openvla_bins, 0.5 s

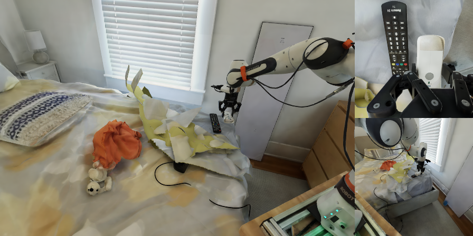R 319 -14 1191, -7 90 44, 100 7 0, 55. Camera 712, 4 -83 -56

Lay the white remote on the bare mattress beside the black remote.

127 148 142 128 128 127 43
